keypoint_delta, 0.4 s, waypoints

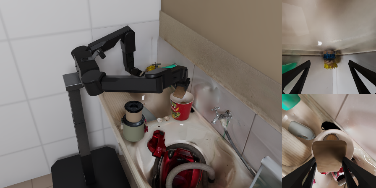R 270 917 1398, 12 97 23, 90 -1 -43, 60. L 8 1083 1877, 59 62 53, -67 1 74, 99. Camera 1393, 0 56 83, 100 0 0

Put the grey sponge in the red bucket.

R513589500539499482464500513 L500500500497500503503500496
